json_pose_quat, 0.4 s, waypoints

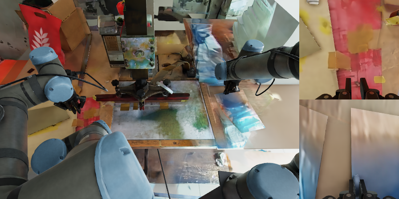R 525 -371 10, 0 0 -100, -95 -30 0, 9. L 241 389 111, 0 0 -100, 25 -97 0, 16. Camera -138 -6 739, 61 8 -79, 12 -99 -1
{"right": {"position": [0.525, -0.371, 0.010], "rotation": [0.002, 0.807, -0.590, -0.001], "gripper": 0.009}, "left": {"position": [0.241, 0.389, 0.111], "rotation": [0.000, -0.992, -0.126, 0.001], "gripper": 0.016}}

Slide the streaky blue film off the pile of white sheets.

{"right": {"position": [0.497, -0.349, 0.048], "rotation": [0.003, 0.852, -0.523, -0.002], "gripper": 0.000}}
